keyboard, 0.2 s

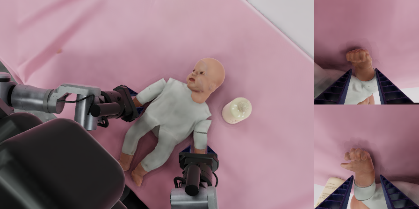R 146 1110 53, 17 87 46, -98 17 5, 58. L -65 1111 217, 42 88 20, -40 -2 92, 51. Camera 1136, 0 98 18, 100 0 0

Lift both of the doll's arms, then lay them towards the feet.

R> w1 z2 L> w1
